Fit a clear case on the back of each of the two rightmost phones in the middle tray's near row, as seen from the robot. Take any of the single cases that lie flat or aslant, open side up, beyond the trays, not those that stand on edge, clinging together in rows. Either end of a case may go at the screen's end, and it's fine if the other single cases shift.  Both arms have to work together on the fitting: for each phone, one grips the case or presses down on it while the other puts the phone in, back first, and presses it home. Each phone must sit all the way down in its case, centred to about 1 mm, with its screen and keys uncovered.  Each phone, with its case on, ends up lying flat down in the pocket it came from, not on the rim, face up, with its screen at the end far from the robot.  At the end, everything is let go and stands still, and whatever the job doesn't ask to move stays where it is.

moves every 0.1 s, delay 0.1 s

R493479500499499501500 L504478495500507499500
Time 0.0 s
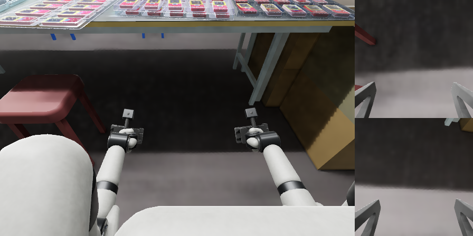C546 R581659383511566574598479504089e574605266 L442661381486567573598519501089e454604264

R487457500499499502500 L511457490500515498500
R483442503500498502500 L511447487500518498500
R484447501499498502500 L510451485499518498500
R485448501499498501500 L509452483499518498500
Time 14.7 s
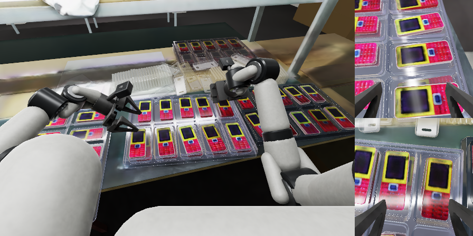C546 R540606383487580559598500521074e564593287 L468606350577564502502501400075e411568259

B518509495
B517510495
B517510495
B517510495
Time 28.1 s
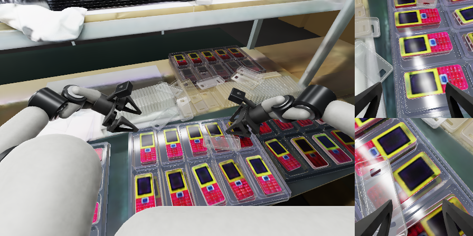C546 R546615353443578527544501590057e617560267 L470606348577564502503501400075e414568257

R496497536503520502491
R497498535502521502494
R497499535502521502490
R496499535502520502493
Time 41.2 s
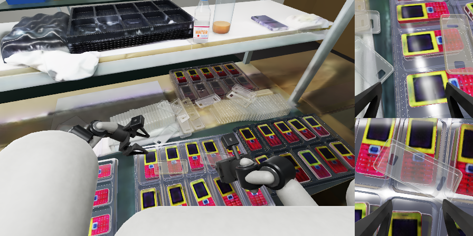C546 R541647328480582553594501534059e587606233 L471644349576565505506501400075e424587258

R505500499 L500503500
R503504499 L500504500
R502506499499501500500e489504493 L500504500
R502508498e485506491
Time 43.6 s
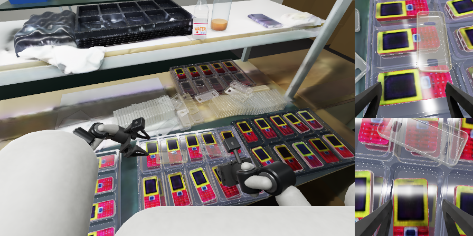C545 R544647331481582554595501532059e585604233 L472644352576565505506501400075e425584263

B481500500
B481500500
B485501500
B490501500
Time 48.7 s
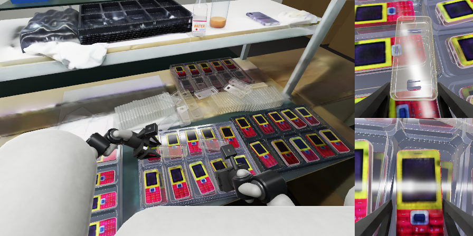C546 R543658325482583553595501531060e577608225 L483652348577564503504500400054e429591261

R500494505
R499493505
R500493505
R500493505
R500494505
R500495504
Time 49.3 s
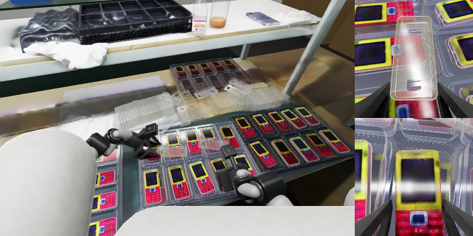C546 R543658325483583554595500531060e576608224 L483652348577564503504500400054e429591261

R500496503
R500497502
R500498501
R500498501
hold
R502497501
R503495501
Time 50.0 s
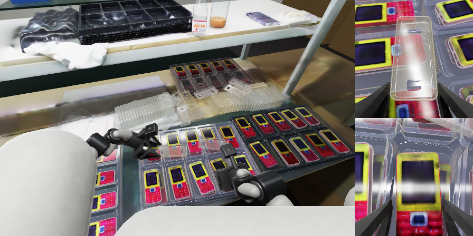C546 R543657326482582554595500531060e576608224 L483652348577564503504500400054e429591261

R502496501
hold
R500500499499500500494
R500500499499500500494
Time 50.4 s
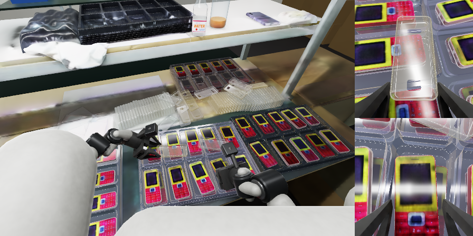C546 R543656326483582555595500530059e576608224 L483652348577564503504500400054e429591261

R500500499500500501488
R500499500500500501488
R501499500500500500488
R499499499500500500494
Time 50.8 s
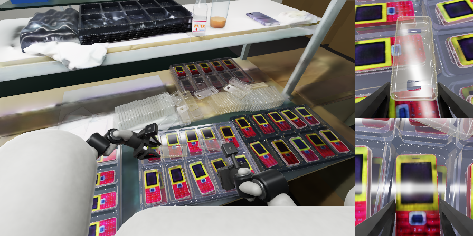C546 R543656326483582554595500530051e576608224 L483652348577564503504500400054e429591261

R499500499500500500494
R501486500500500500494
R501472500500500499504
R494469505501494500500
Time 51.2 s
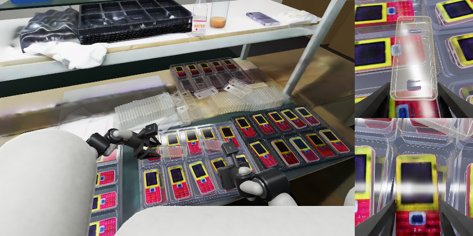C546 R542653325481582553595502531051e578608225 L483652348577564503504500400054e429591261

R494476511502489497500
R488487513501484497500
R482494511500482499500
R484499513500481499500
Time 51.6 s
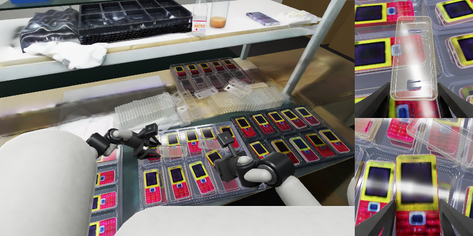C546 R537645329473582551589501546051e589603236 L483652348577564503504500400054e429591261

R483498514501481499500
R484497515501482498500
R485497516501482498500
R484497516502482499500
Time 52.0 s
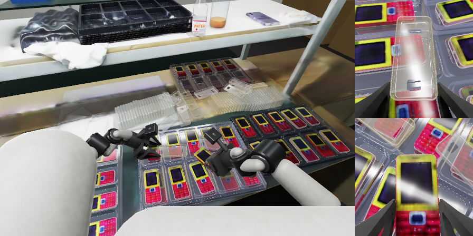C546 R529645332460582541573502568051e597595249 L483652348577564503504500400054e429591261

R486497516502482499500
R485497515501482499500
R484496516501481498500e502476535
R483495516502482499500e498478533
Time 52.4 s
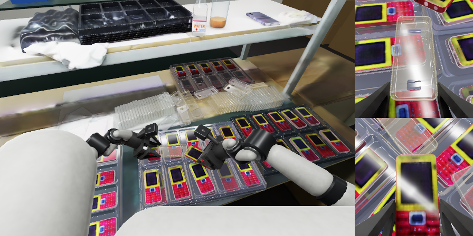C546 R522645337451582528552502585051e600587262 L483652348577564503504500400054e429591261

R482493517502482500500
R482495517501482500500
R481496515501481499500
R480495515502482500500
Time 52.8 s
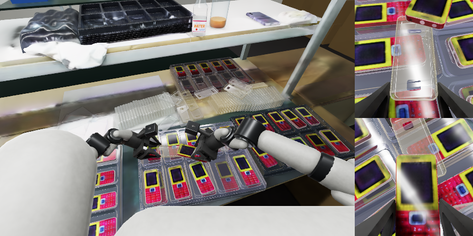C546 R514645342445582515528502596051e598580274 L483652348577564503504500400054e429591261

R481495513501484500500
R487496510501489500500
R489498507501491500500
R491502505501491500500
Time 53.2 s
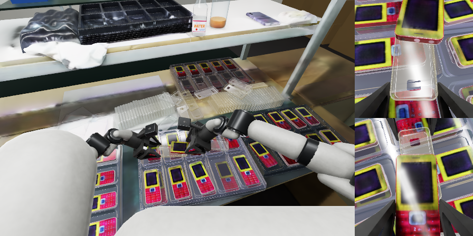C546 R508643346443582505509501600051e593577281 L483652348577564503504500400054e429591261

R492503505500492499500
R492501505500493499500
R494499504501495500500
R496502502
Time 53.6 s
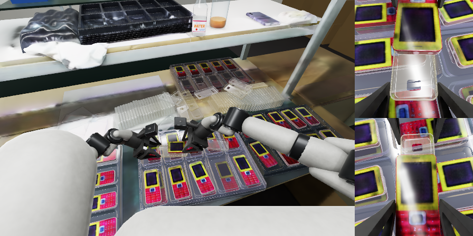C546 R505644348443582499499500600051e590577284 L483652348577564503504500400054e429591261

R499507500
R499509498
R499506498
R499504498
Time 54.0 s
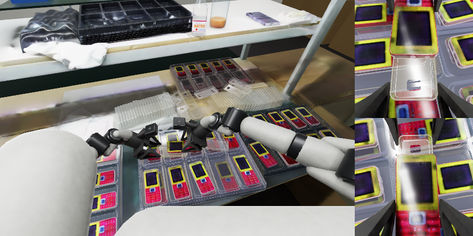C546 R505645348443582499498500600051e589577285 L483652348577564503504500400054e429591261

R500503499
R500502500
R500502500
hold
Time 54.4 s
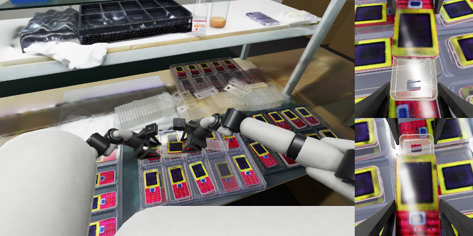C546 R505646348443582499497500600051e589577285 L483652348577564503504500400054e429591261

hold
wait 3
R494498501500501500500
R488497502
R484497502
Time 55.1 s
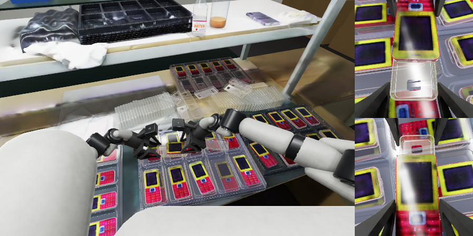C546 R503646348443582498497500600051e588578285 L483652348577564503504500400054e429591261

R486498502
R488499502
R489500503
R493499503
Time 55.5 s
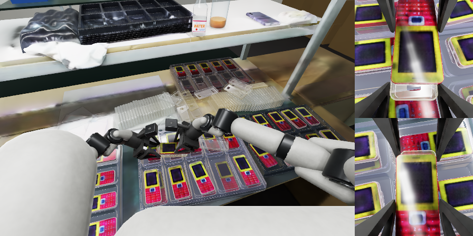C546 R497646348442582498497501600051e584579287 L483652348577564503504500400054e429591261

R495500502
R494501501
R494502501
R496504501
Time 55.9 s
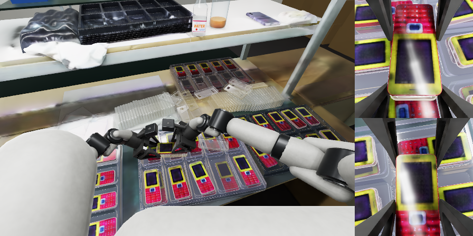C546 R495647348442582498497500600051e582580287 L483652348577564503504500400054e429591261

R499506501
R501506501
R500502501
hold
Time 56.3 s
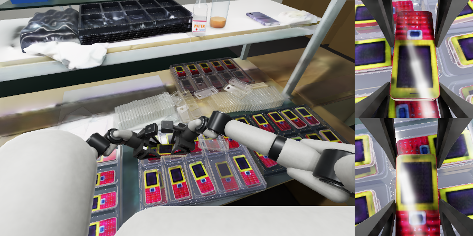C546 R494649348443582498498501600051e581581287 L483652348577564503504500400054e429591261

hold
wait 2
R500499501500501500514
R500499500500501500511
R500499500500500500506
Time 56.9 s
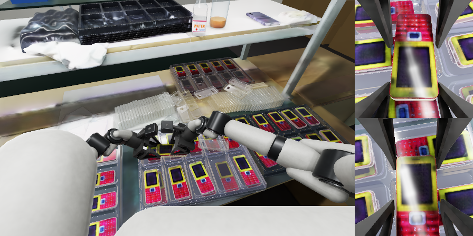C546 R494649348443582499498500600058e581581287 L483652348577564503504500400054e429591261

hold
hold
hold
R501495499
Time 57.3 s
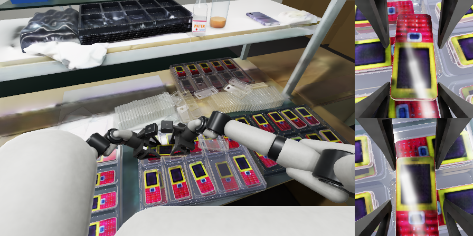C546 R494649348443582499498500600061e581581287 L483652348577564503504500400054e429591261

R502490499
R501492499499499500494
R503496501499500500494
R502498500499500500488
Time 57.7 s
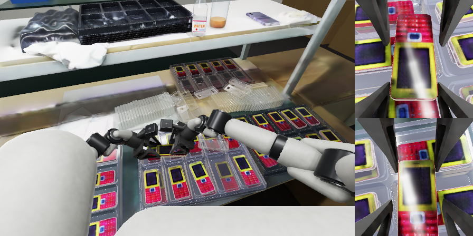C546 R494647348442582499498500600057e581581287 L483652348577564503504500400054e429591261

R502499500499500499488
R503500500500500499488
R502498500500500500488
R502499500500500500492
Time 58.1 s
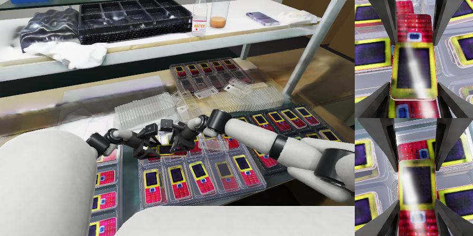C546 R494647348443582499498500600039e581580287 L483652348577564503504500400054e429591261

hold
hold
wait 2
R500503501
R500506501
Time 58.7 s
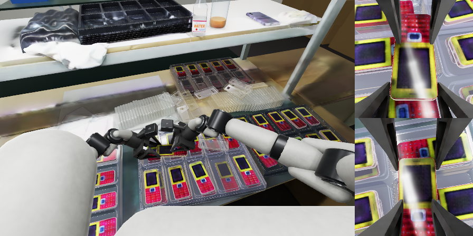C546 R494647348443582499498500600033e582580287 L483652348577564503504500400054e429591261

R500509501
R498509502500501500500
R500509499
R502508498500502499500
